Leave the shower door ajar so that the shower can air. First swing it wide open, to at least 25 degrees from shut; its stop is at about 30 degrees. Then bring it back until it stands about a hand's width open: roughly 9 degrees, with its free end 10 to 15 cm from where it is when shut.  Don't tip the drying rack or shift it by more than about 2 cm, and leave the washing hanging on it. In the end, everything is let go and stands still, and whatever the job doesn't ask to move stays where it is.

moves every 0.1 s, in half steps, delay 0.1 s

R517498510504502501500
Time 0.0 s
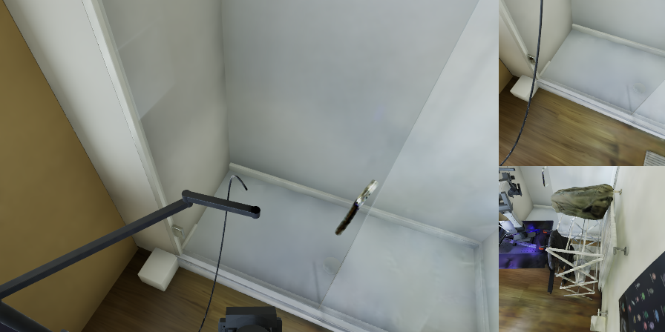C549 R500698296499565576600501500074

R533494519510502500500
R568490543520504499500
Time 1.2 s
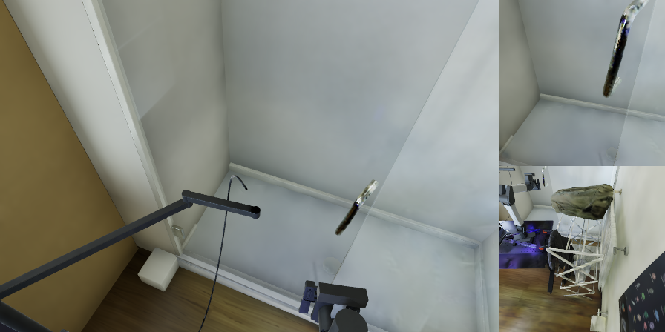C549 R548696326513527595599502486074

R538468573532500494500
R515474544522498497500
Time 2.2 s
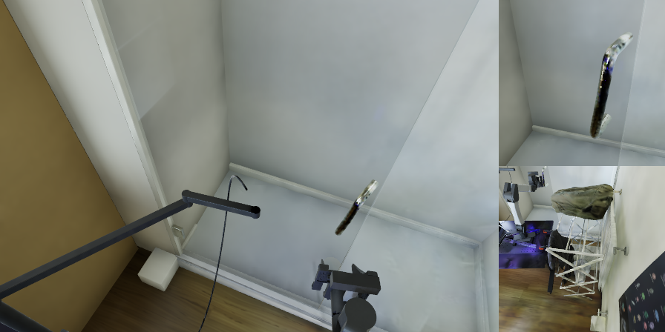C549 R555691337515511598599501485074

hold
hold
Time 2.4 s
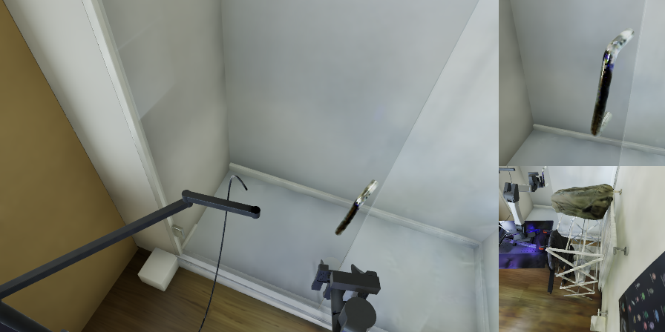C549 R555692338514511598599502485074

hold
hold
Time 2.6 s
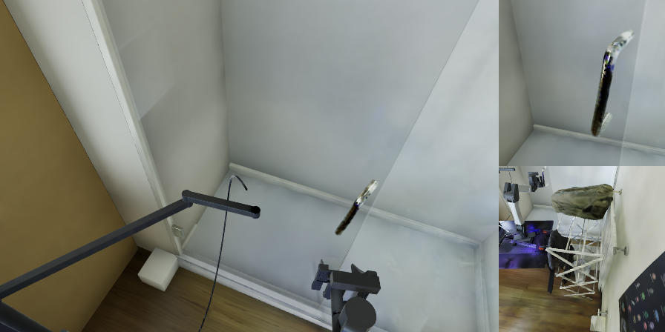C549 R555692338514511598599502485074

hold
R507500511
R514498523502500501500
R529498553505500503500
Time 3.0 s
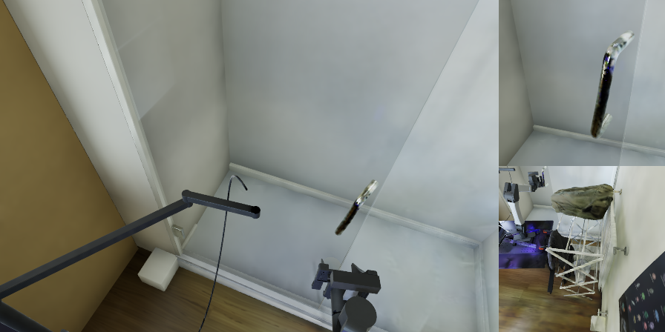C549 R555691338514510598599501486074

R540502573505500505500
R546504590506500507500
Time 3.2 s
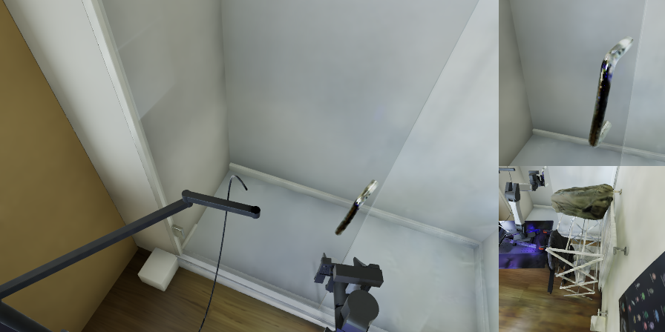C549 R558690343514508599599502486074

R546504596506500509500
R540504597504500509500
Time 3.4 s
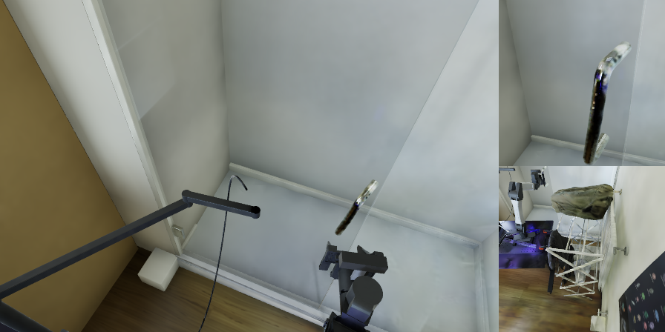C549 R562689351514506599599503486074

R534506597502500510500
R525516587500502510500
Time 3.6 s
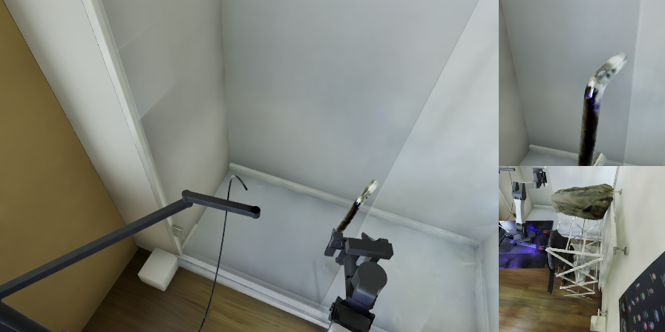C549 R566688360514502599599504486074

R517524578498502511500
R504532559495502512500
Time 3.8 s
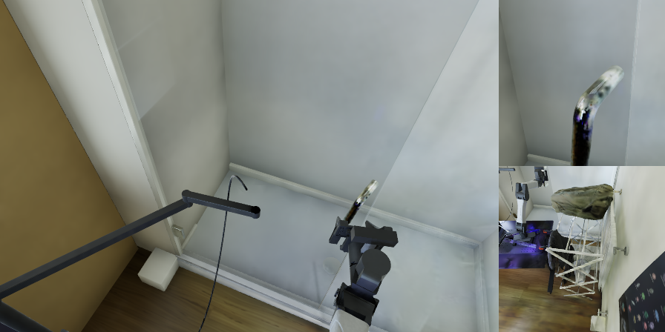C549 R569686367514499599599505486074

R501534545493502512500
R499534523490502511500
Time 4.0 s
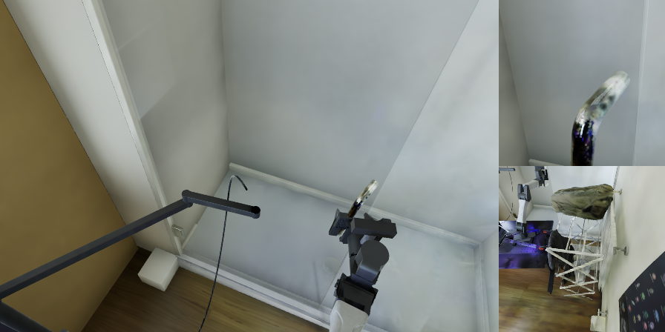C549 R570686372513498599599507487074

R502530510492504508500
R502530501491504506500
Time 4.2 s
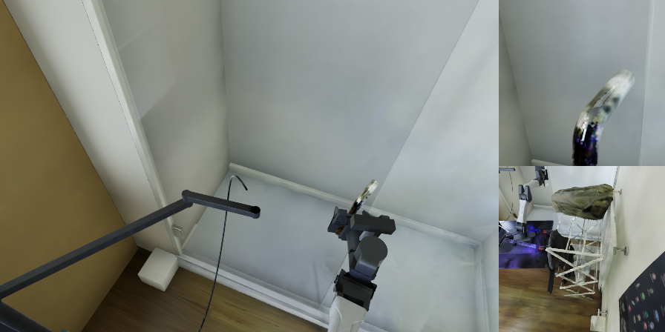C549 R569687374513498599599508488074

R502528501491504504500
R502526501493504504500
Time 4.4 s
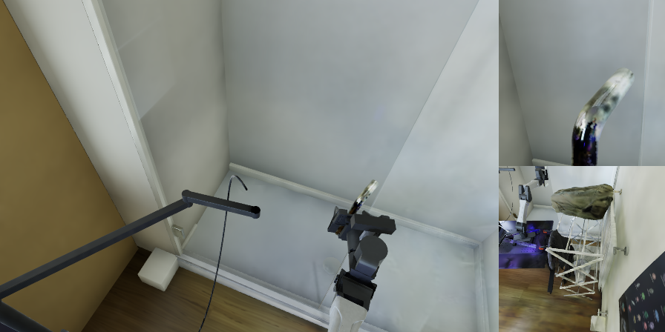C549 R570687374513499599599509487074

R502526501493504504489
R502522501495502503489
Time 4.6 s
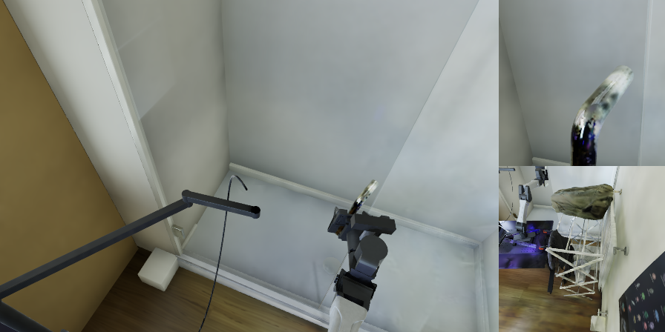C549 R570688374513500599599509487070

R500520502495502503495
R499516502496500501505
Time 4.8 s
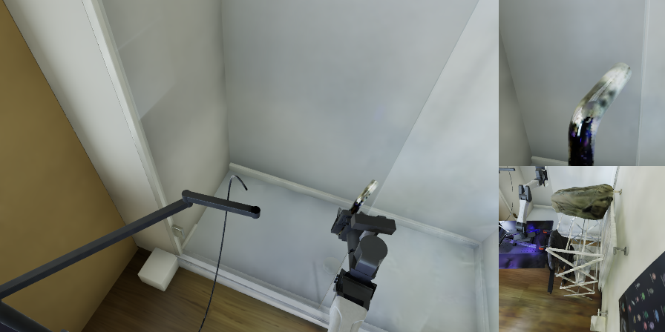C549 R570689374514501599599510486061

R498510500
hold
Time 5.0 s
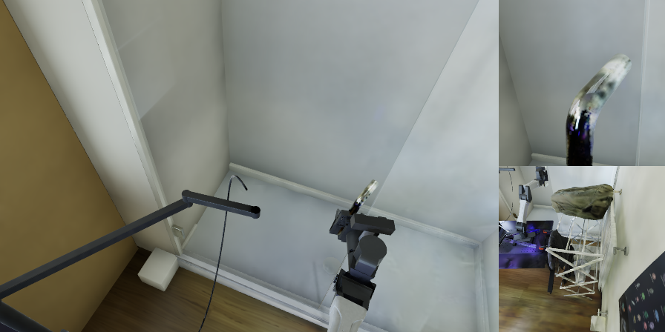C549 R570690374514502599598510485063

hold
hold
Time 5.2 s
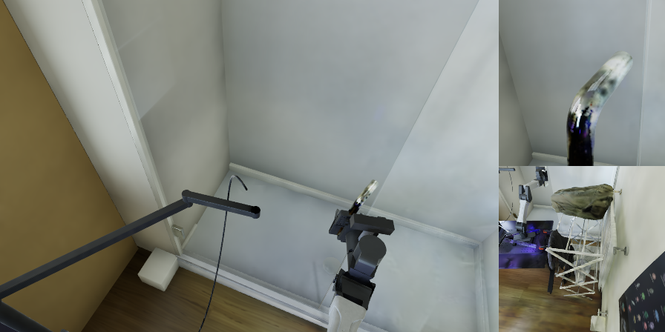C549 R570691374514503599598510486063

R500496500502500500460
R500496500502500500460
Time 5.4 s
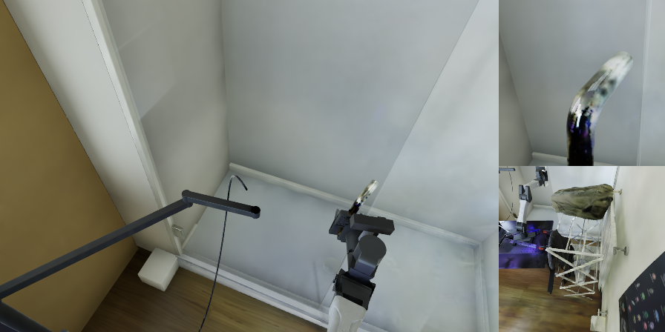C549 R570691374514503599598510486056

R500496500500500500460
R500496500500500500471
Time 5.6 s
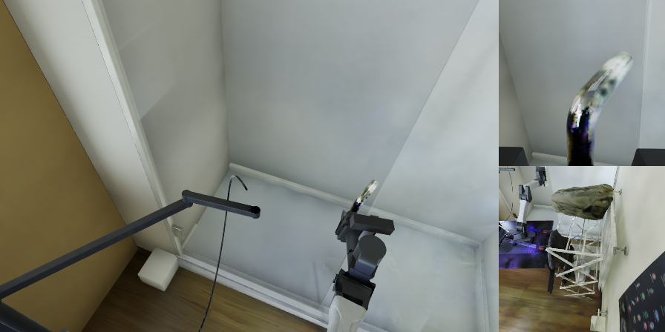C549 R570691374514503599598510486023

R500496500500500500481
R500498500500500500482
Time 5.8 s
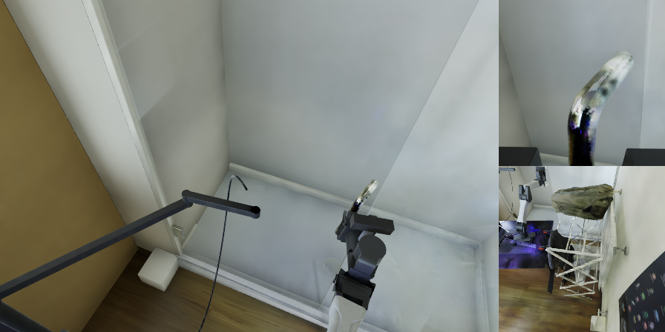C549 R570691374514503599598511486018

R500498500500500500482
R502498500
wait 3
R495498487500504500490
R488500474
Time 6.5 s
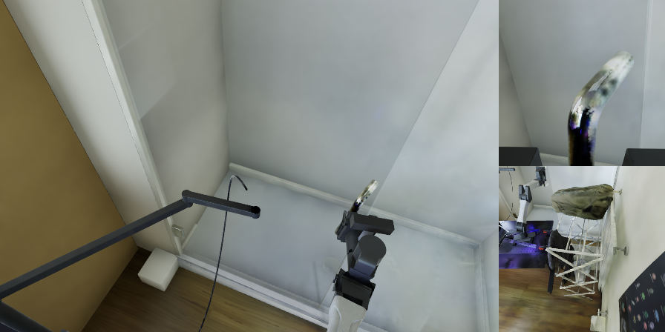C549 R570691374514503599598511486018

R469502442500512500490
R452502411496516499490
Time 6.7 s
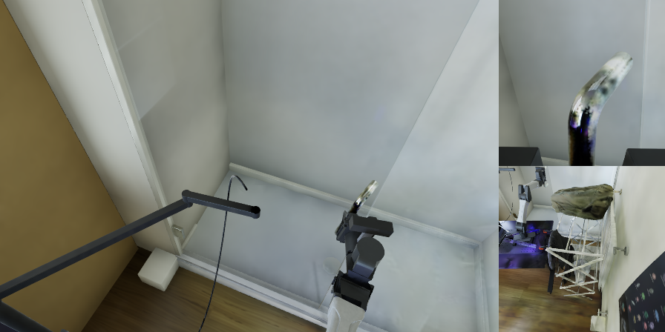C549 R569691373516500599598511484018

R435504384494520501490
R426504374494522499490
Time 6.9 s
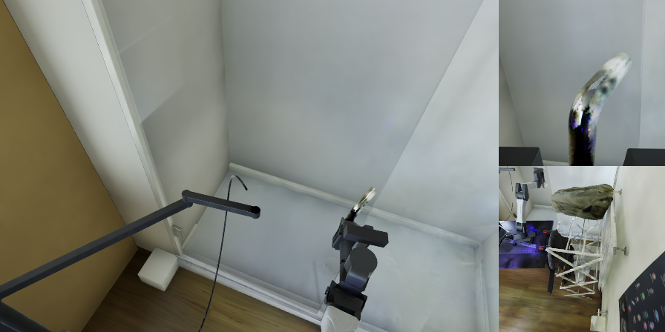C549 R565691366521499598597510479018

R417504372494522499490
R414504373494522499490
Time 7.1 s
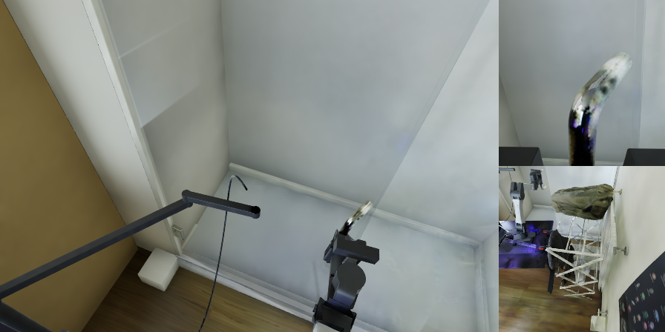C549 R560691357527500596596510473018

R409502378496524499490
R405502379496524499490
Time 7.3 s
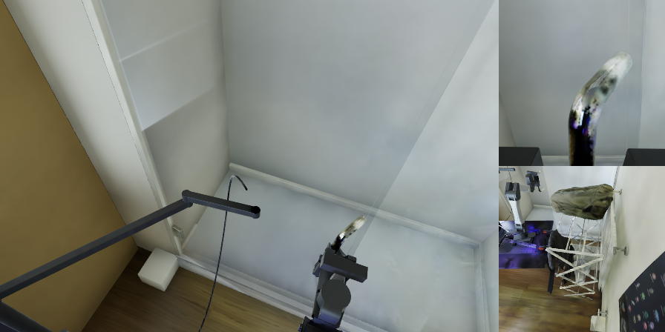C549 R553691347533501594594510467018

R399504382496524499490
R394504384496524499490
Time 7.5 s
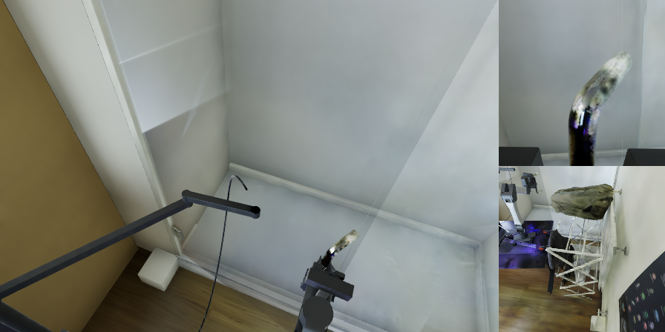C549 R546691338539501592591510461018

R391504389496524499490
R387504391498524499490
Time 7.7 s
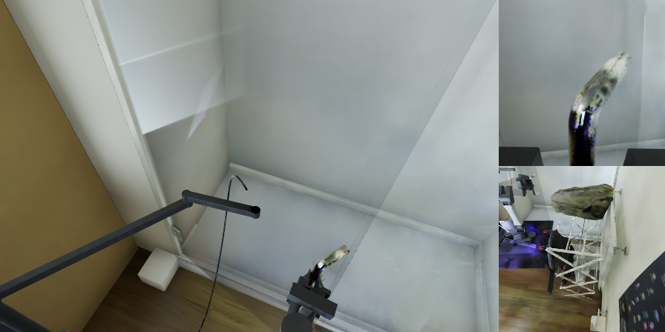C549 R538691329545501589589510455018

R390504401497522497490
R394504410497520497490
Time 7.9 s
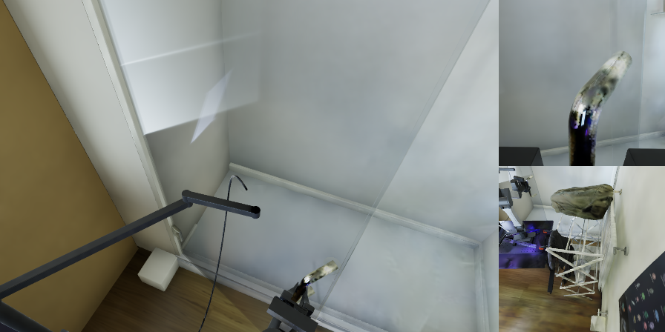C549 R529691321552501586585510449018

R416502434497514497490
R437502452497510497490
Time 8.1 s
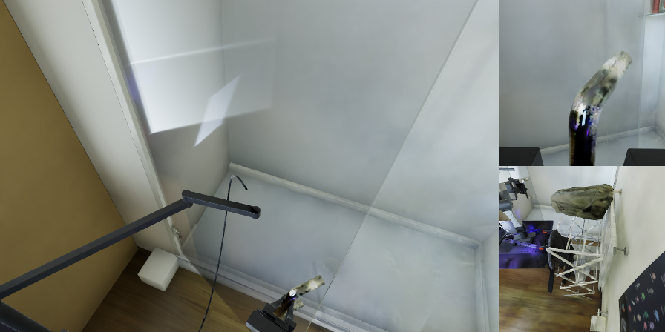C549 R521691314557501582582510443018

R463502474
R481500488
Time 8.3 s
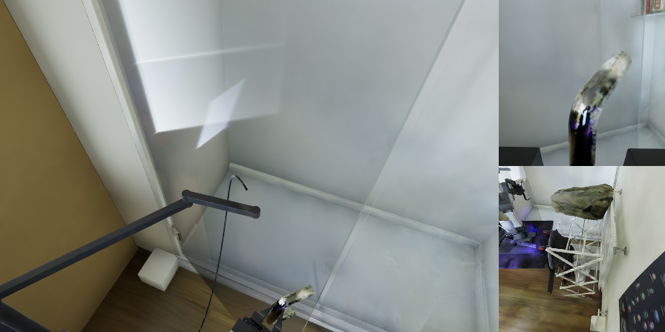C549 R517691311560502580579510440017

R488500495497494495490
R491500496497494495490
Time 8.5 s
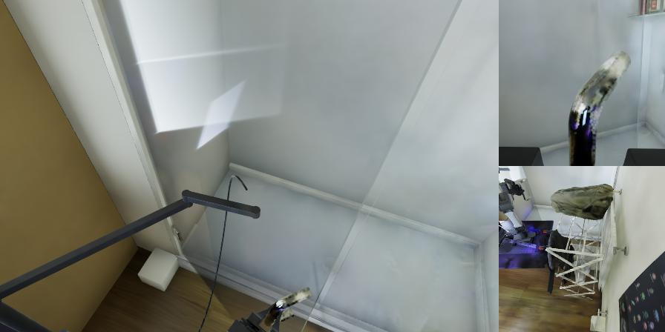C549 R516691310561501579579510439017

R491500496497494495490
R491500496497494495490
R491500496497494495490
R491500496497494495490
R491500498497494497490
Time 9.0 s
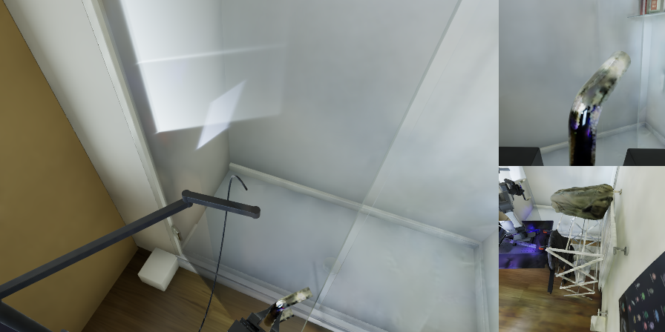C549 R516691310561501579579510439018

R493502498497494497490
R494502499497494497490
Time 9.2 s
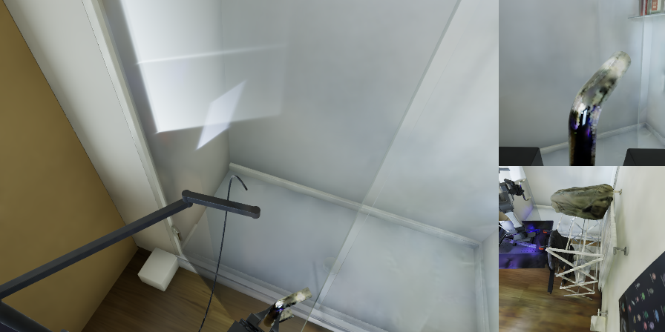C549 R516690310561501579579510439018

R496502499497496497490
R496502501
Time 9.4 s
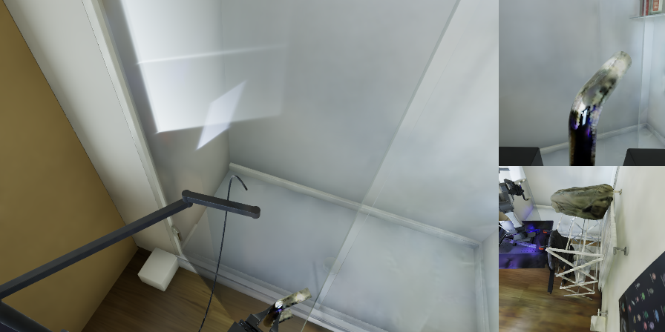C549 R516690310560501580579510440018

hold
hold
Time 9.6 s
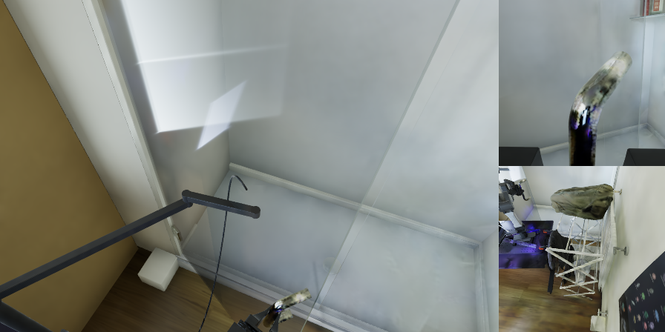C549 R515690309560501580580510440018

R509500510497496497490
R521500518497494497490
R546500538497488497490
R568498560498482499490
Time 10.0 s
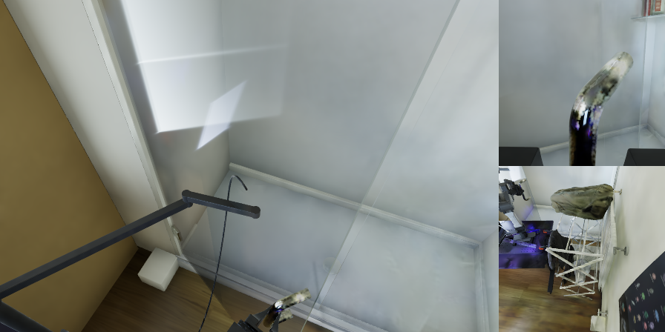C549 R516690310559501581581509441018

R593498585498478500490
R609498601500480500490
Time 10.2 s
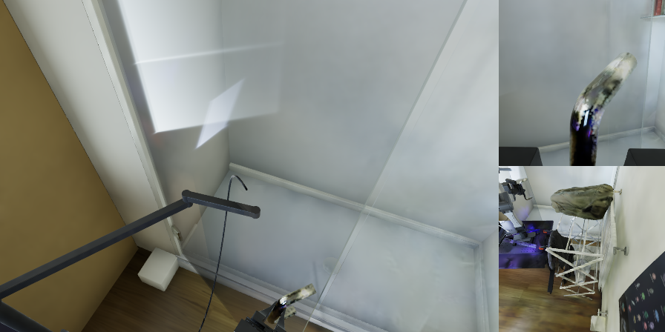C549 R520690313554501584584508446018

R613496610500478502490
R607496612502476501490
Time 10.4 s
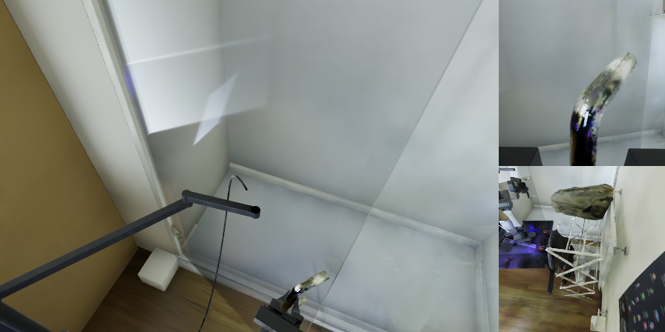C549 R528691320550502587586508450018

R601496611502476501490
R595496611504476501490
